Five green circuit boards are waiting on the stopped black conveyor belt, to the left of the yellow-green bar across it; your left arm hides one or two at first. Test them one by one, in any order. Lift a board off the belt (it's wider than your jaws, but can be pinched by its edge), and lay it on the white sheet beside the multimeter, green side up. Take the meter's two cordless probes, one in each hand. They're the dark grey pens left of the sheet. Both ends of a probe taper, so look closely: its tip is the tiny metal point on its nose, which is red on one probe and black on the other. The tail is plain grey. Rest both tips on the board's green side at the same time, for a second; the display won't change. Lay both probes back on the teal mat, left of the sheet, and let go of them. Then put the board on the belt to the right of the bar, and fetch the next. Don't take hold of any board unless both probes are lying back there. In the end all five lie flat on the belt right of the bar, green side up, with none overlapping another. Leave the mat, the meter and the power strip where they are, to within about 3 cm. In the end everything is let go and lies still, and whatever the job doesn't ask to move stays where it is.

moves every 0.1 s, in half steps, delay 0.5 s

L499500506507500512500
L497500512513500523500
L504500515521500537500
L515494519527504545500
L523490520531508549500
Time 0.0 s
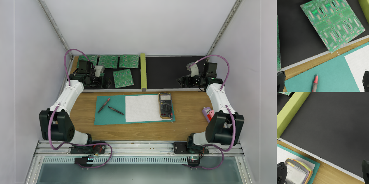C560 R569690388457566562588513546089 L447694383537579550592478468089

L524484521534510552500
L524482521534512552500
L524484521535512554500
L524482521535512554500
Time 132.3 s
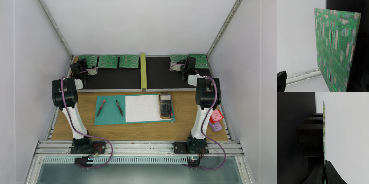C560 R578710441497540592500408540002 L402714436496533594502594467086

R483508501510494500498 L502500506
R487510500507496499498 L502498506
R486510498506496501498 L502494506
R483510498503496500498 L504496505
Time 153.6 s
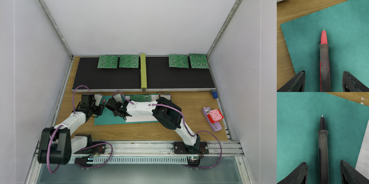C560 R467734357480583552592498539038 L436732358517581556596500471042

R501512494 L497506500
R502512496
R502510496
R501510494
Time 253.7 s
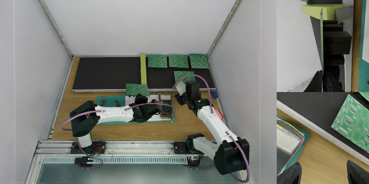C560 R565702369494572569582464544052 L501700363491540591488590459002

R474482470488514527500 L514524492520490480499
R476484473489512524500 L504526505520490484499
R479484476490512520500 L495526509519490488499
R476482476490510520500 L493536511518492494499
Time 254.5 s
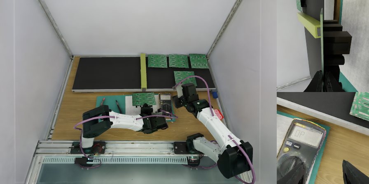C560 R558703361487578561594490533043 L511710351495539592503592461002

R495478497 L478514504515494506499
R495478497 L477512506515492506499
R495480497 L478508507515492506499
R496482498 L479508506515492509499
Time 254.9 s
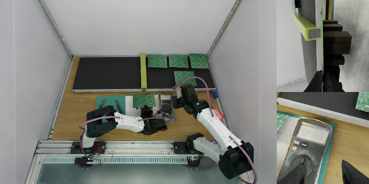C560 R556704359484579560596497529040 L512716352495539592505592461002

R496482498 L478510504515494509499
R496484498 L480510503512494509499
R497490500 L478508504510494510499
L478508504510494510499
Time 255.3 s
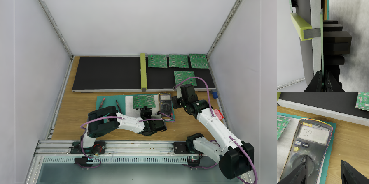C560 R556703359484578560596499527039 L511719351495539592505592461002

L478508502510494510499
L478506502510494510499
L478506502510494510499
L480506503509496508499
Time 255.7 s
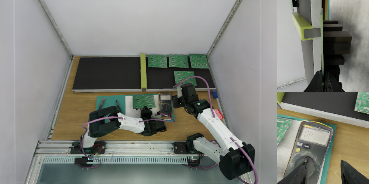C560 R556701359483578561596500527039 L511720352495537593504593463002

L481502502505496506499
L486500501504498505499
L491498502
L491498502
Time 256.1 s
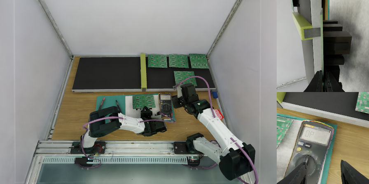C560 R556701358483578560596500528039 L511720352494536593504593464002

L494498502
L497498502
hold
hold
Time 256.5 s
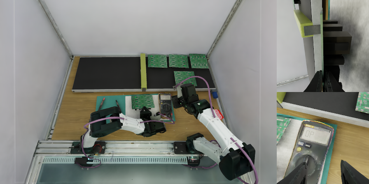C560 R556701358483578560596500528039 L510721352492534594503594466002

hold
L498498501500500503514
L498498501498500501507
L498498501500500500505
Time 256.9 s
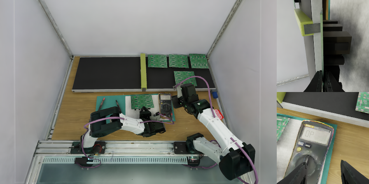C560 R556701359483578560596500528039 L509721352492533594502594467002

L504498499
L506498498
L507498499
L507498499
L507498499499500496540
L506498498499500496540
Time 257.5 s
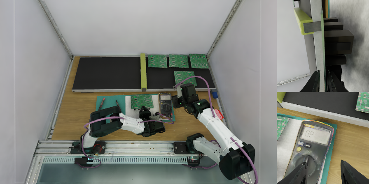C560 R556701359483578560596500528039 L508721352490533594499594467008

L507498499499500496540
L506498498499500496540
L506498498499500496536
L504498499499500496518
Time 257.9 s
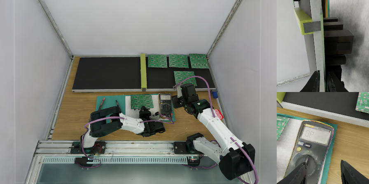C560 R556701359483578560596500528039 L508721352490533594499594467015

L504498499
L504498499
L504498499
L504498499
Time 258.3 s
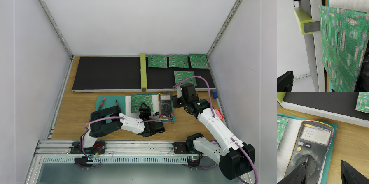C560 R556701359483578560596500528039 L508721352490533594500594467078

L496502485501500507500
L486504473500500516500
L480508452495498519500
L474512434493498523500
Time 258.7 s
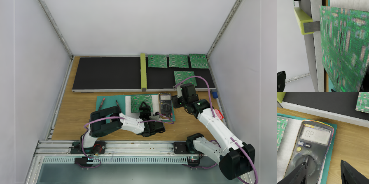C560 R556701359483578560596500528039 L508721352490533594500594467088

L476490437489494509500
L474468447486486496500
L476448473484480480495
L483436488481476466495
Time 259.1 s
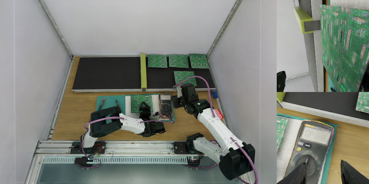C560 R556701359483578560596500528039 L508720351490533594501594466088

L475444494480476465493
L471454495479478463500
L468472498480480462495
L468484502479480458500
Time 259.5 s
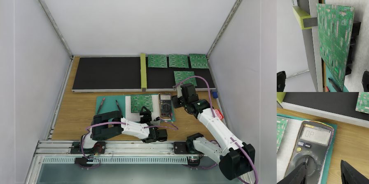C560 R556701359483578560596500528039 L508718342488536592502593464087

R494500505502504499500 L457498503479482458494
R487498510503508498500 L441512503479484460500
R465496510504508499500 L427524504477484465493
R449494510508512501500 L424528504476486463500
